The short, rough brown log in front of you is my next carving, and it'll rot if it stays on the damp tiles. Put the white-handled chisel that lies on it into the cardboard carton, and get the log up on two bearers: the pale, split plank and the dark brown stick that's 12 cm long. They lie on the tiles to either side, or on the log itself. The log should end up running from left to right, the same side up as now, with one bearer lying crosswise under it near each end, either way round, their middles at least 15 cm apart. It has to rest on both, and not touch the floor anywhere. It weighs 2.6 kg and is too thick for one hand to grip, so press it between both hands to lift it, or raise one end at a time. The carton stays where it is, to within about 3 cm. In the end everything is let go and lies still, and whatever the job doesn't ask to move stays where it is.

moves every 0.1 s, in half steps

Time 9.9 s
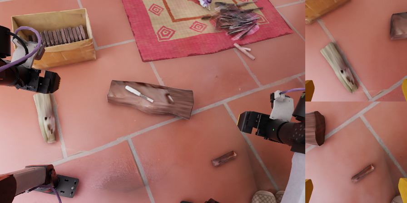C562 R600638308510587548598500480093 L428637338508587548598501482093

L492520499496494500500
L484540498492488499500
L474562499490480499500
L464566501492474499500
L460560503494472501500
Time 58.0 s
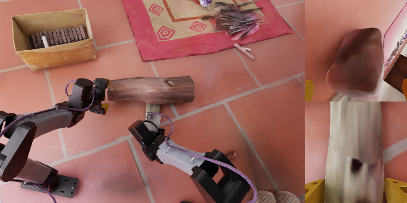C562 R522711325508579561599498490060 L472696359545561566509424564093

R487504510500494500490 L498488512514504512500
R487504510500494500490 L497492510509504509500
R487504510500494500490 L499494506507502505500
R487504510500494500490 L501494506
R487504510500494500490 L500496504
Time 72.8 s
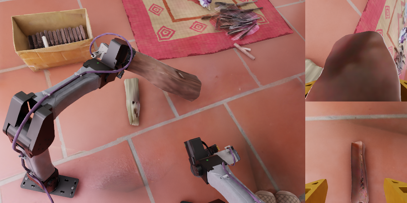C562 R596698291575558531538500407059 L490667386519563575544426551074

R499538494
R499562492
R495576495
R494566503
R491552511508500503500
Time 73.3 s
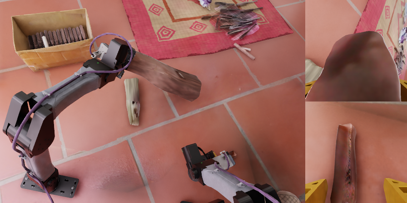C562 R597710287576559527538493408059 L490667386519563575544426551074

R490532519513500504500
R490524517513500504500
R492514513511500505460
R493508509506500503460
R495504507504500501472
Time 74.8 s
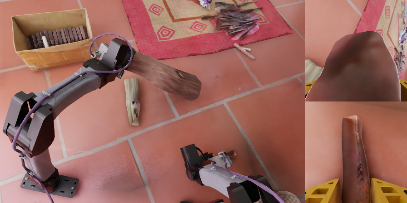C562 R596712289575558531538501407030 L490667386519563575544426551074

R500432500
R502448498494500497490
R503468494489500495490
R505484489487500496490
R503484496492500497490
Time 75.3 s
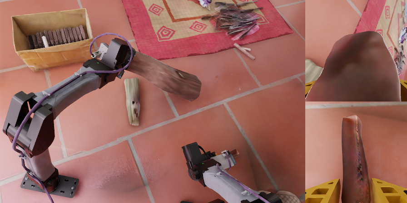C562 R596707289575559531537501407030 L490667386519563575544426551074

R502484502
R500484504
R500484504
R502490500
R502494498
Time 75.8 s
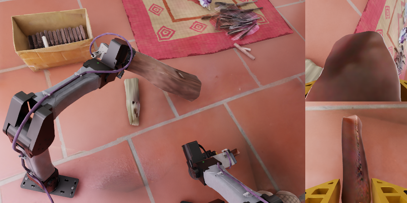C562 R596705289575559530537499407030 L490667386519563575544426551074

hold
hold
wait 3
R489500511502492500490
R480500519502484500490
R460500535502468500490
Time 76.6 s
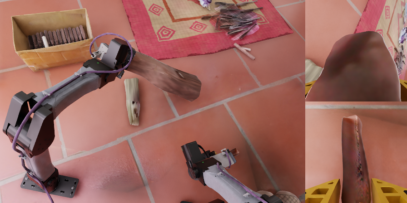C562 R594704290574559532541498409030 L490667386519563575544426551074

R444502549504456500490
R433506557502450500490
R430510555502446500490
R430514553500444502490
R428514553500444502490
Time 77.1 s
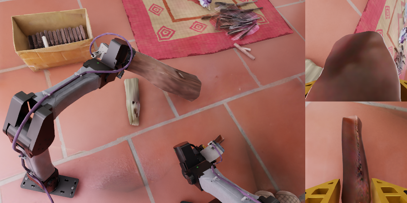C562 R583704300562559552567497425030 L490667386519563575544426551074

R423510560502442504490
R417508563502440504490
R417510561502438504490
R415512561502438502490
R413512561502436504490
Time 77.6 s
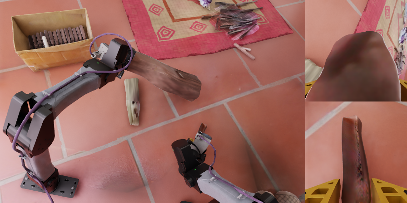C562 R571705310541560568587496451030 L490667386519563575544426551074

R409508562504436503490
R407504562507434505490
R407502564507434507490
R409500574509438509490
R412494588511442511490
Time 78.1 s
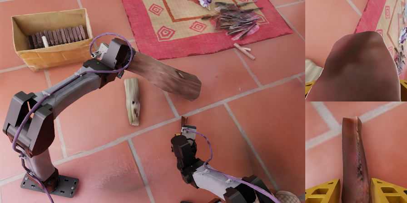C562 R558710319516565575599493484030 L490667386519563575544426551074

R422484584514452512490
R433480595518462512490
R446486600518470512490
R456494596515476510490
R466496597515480510490
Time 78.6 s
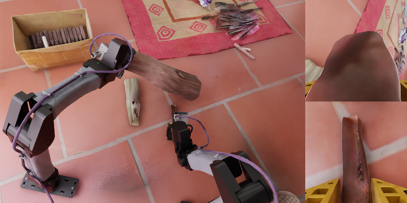C562 R551712335503564576600495499030 L490667386519563575544426551074

R472500596513484510490
R477502586513486508490
R484504579511488509490
R489506572509488507490
R495506569509490507490
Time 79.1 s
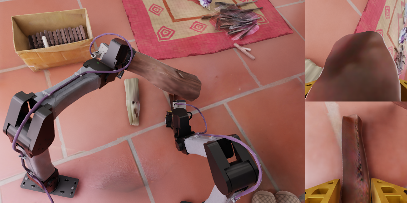C562 R550714350501562578600497501030 L490667386519563575544426551074

R498508561507490507490
R493506537505490505490
R489506522505490505490
R487504510505490505516
R485504510505490505516
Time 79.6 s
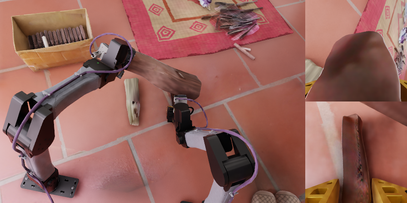C562 R551714355500562579600498502038 L490667386519563575544426551074

R487504510505490505513
R487504510505492505500
R491496491507494505500
R493490473504494503500
R499480444
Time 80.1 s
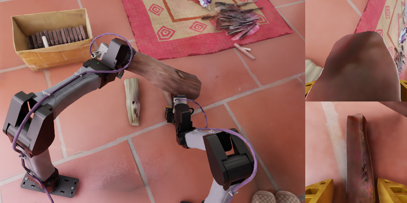C562 R551714354497561579600499505045 L490667386519563575544426551074

R500466419
R502460421
R497436426
R496422424
R501430427
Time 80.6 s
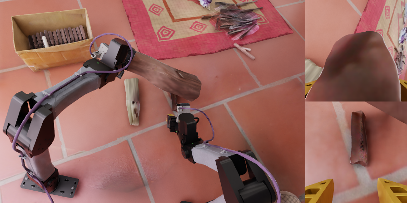C562 R551704341494559580600500508045 L490667386519563575544426551074

R504446437
R508484455496506499500
R511510462492508497500
R511516472492508499500
R507508479496506500500
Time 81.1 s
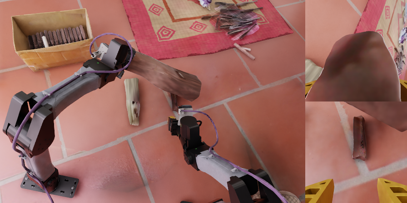C562 R551699336494560580600499508045 L490667386519563575544426551074

R506504481
R504500483
R502498488
R501492496
R502494498
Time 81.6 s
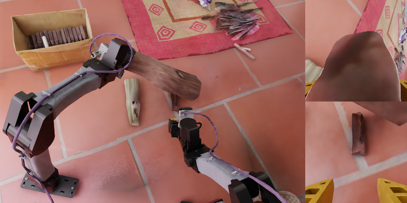C562 R551699334495560580600500506045 L490667386519563575544426551074

hold
hold
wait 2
L498504496
L497508492504500498490
L493514479510500497490
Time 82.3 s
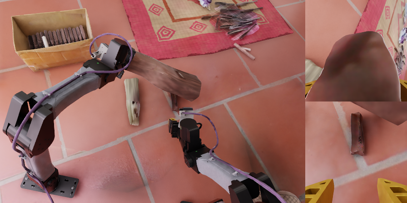C562 R552699334496560580600500505045 L489668386519563575543426551074

L492518467515498494490
L494514452522498495490
L499508446530500498490
L500510437536500497490
L500516436540500497490
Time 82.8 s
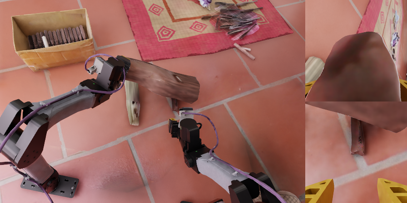C562 R552699334496560580600500505045 L486675377519551584536417543074

L500524437538500495490
L501528441538500495490
L501528447534500496490
L502530453532500496490
L504528465526500495490
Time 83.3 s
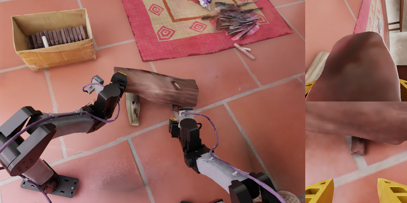C562 R552699334496560580600500505045 L484682366518534592529408528074

L501530478519502494490
L502530488515502490490
L501532492511504489490
L499540492508502485490
L495544493506502481490
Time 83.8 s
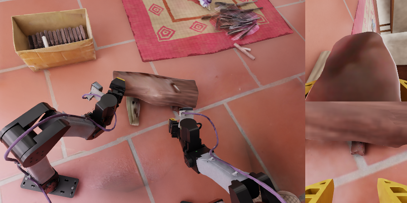C562 R552699334496560580600500505045 L484687365520525595525405520074

L495548493503502477490
L493552493499502476490
L493548495497502478490
L495542495498504480490
L497536494498504480490
